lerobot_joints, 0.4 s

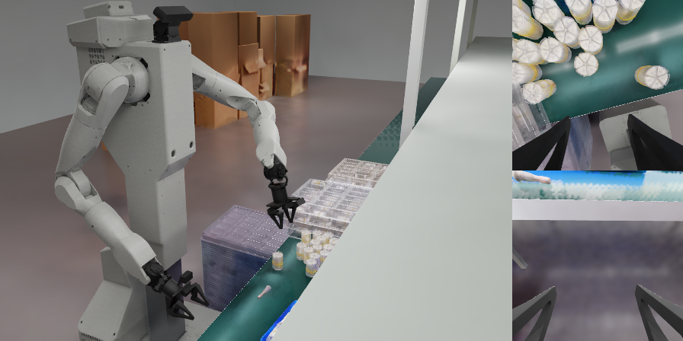R joints 31 -5 0 82 -5 16 -2, 347 -262 -53, 92 -3 -39, -3 -100 1, 89. L joints 45 46 -80 -101 109 40 -56, 506 126 138, 25 -4 -97, -29 -96 -3, 63. Torso joints -182. Base. Camera 1112 -1405 955, -40 85 -34, 90 43 0
{"right_j1.pos": 30.9, "right_j2.pos": -4.9, "right_j3.pos": 0.4, "right_j4.pos": 82.0, "right_j5.pos": -5.4, "right_j6.pos": 15.7, "right_j7.pos": -1.6, "right_grip.pos": 99, "left_j1.pos": 45.2, "left_j2.pos": 45.7, "left_j3.pos": -80.3, "left_j4.pos": -101.4, "left_j5.pos": 109.4, "left_j6.pos": 39.9, "left_j7.pos": -56.4, "left_grip.pos": 70, "t1.pos": -182.1, "forward.pos": 0.0, "left.pos": 0.0, "turn_left.pos": 0.0}

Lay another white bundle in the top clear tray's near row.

{"right_j1.pos": 30.9, "right_j2.pos": -4.9, "right_j3.pos": 0.4, "right_j4.pos": 82.0, "right_j5.pos": -5.4, "right_j6.pos": 15.7, "right_j7.pos": -1.6, "right_grip.pos": 99, "left_j1.pos": 51.3, "left_j2.pos": 39.0, "left_j3.pos": -87.0, "left_j4.pos": -95.6, "left_j5.pos": 118.7, "left_j6.pos": 40.7, "left_j7.pos": -58.9, "left_grip.pos": 71, "t1.pos": -182.1, "forward.pos": 0.0, "left.pos": 0.0, "turn_left.pos": 0.0}
